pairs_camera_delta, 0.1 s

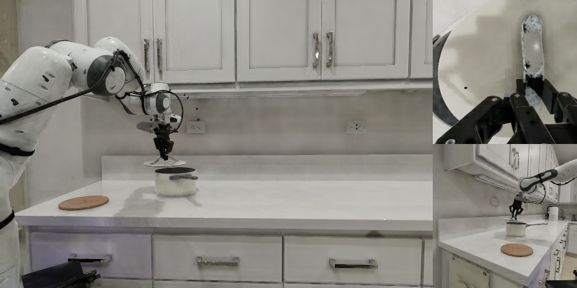R -252 63 1162, 0 97 26, -71 -18 67, 21. Camera 295, -1 -100 -5

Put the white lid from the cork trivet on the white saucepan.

position x=+9 y=+0 z=-2 rotation rx=+0.0 ry=+0.1 rz=+0.0 grip=-21
